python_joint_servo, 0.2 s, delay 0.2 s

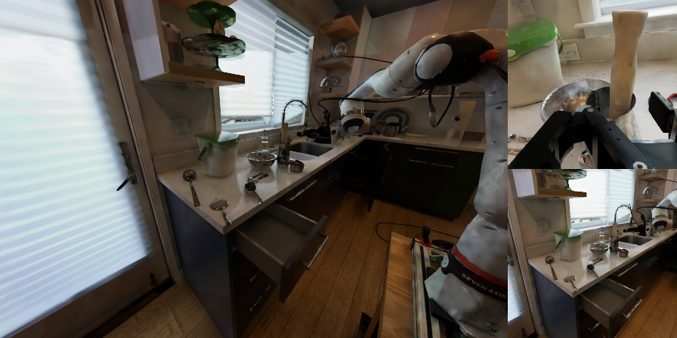R joints -26 19 -14 -107 103 120 67, 684 -330 220, 93 30 -21, 26 -94 -21, 53. Camera 234 582 377, 62 -69 -37, -74 -67 1
arm.servo_j([-0.459, 0.327, -0.248, -1.870, 1.798, 2.101, 1.171])
arm.gripper.move(0.053)

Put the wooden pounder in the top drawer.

arm.servo_j([-0.393, 0.530, -0.205, -1.618, 1.858, 2.220, 1.221])
arm.gripper.move(0.088)
